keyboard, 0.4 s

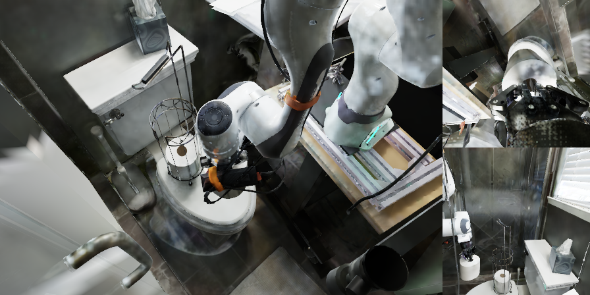R 13 759 409, 7 97 23, -99 10 -12, 17. Camera 1161, 0 85 53, 100 0 0

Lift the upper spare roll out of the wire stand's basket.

> a11 f45 w4 l2 z19
